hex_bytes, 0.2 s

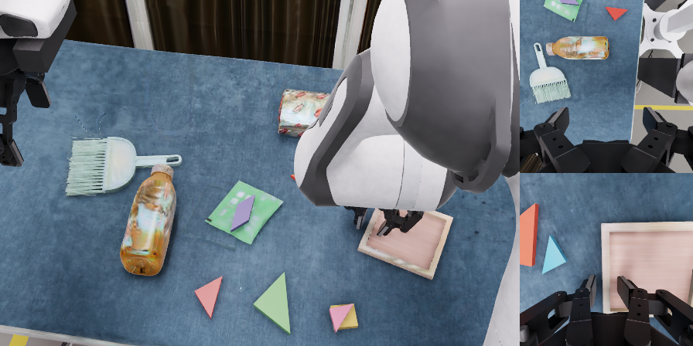R 175 801 510, -1 100 0, 90 1 -44, 28. L -264 524 458, 2 100 -4, -11 -4 -99, 85. Camera 820, 0 80 60, 100 0 0

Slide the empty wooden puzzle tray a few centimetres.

7FF8007FC800800800ABB800800800800800800000
